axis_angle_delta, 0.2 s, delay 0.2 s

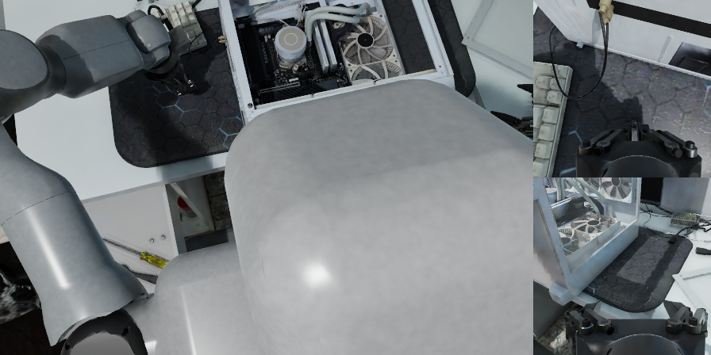R 300 -572 132, 70 40 -59, 50 -87 1, 89. L 539 84 19, 10 -23 -97, -96 -29 -3, 10. Camera 17 29 1056, 25 -6 -97, -23 -97 0

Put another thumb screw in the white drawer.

left position: -0.3 1.3 5.0; rotation: 0.10 -0.75 0.65 0.3; gripper: 0.0
